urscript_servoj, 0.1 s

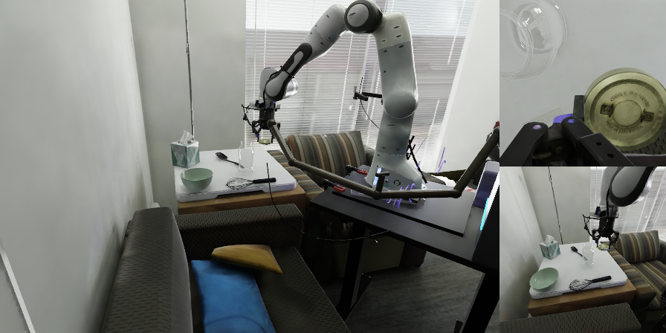R joints 13 17 -4 -127 3 146 -113, 552 96 193, 3 1 -100, -86 -50 -3, 64. Camera -276 1161 584, 61 -70 -36, -75 -66 1
servoj([0.2343, 0.2962, -0.0632, -2.2146, 0.0509, 2.5404, -1.9705])
rq_move(68)

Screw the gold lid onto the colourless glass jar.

servoj([0.2076, 0.4027, -0.0415, -1.9054, 0.0235, 2.3069, -2.1164])
rq_move(183)
